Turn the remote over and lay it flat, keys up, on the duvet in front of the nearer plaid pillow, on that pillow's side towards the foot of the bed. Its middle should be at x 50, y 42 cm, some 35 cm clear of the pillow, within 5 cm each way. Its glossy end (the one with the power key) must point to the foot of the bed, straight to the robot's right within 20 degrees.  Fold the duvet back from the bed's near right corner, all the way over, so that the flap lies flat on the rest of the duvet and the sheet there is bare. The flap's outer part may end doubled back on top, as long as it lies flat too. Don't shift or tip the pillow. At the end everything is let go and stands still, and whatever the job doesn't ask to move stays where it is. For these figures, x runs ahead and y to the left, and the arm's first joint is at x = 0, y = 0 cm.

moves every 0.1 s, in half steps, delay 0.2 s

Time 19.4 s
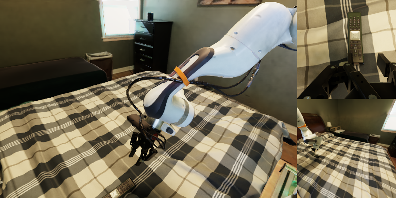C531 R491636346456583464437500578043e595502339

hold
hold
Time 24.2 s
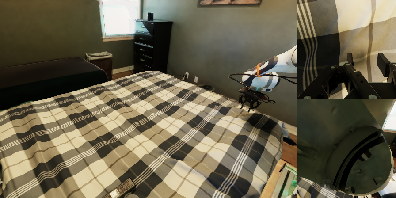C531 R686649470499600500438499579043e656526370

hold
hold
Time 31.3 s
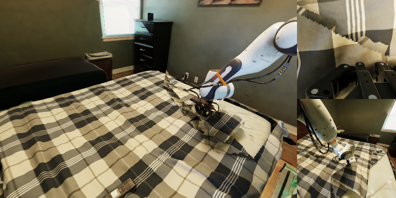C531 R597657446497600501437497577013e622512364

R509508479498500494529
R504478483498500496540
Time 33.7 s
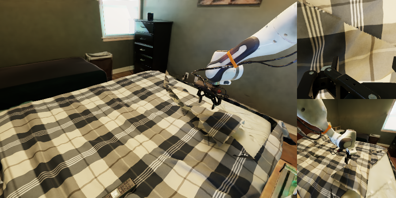C531 R599629443499600500437500578086e625497349

hold
hold
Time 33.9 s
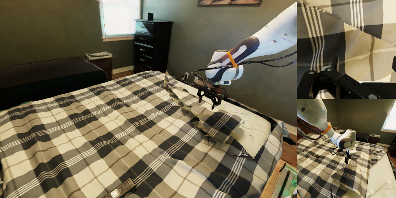C531 R599629443499600500437500578086e625497349

hold
hold
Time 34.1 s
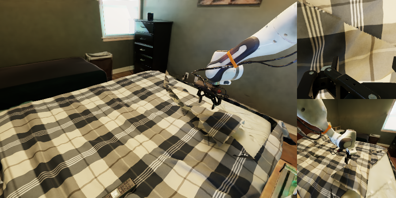C531 R599629443499600500437500578086e625497349

hold
hold
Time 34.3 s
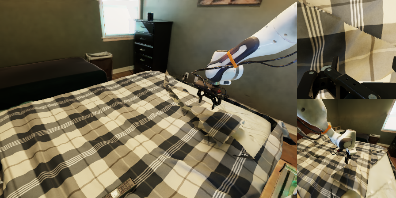C531 R599629443499600500437500578086e625497349

hold
hold
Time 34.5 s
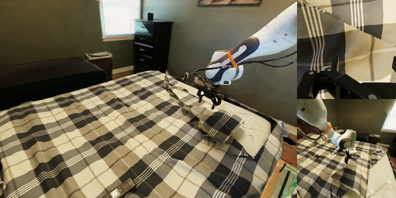C531 R599629443499600500437500578086e625497349

done
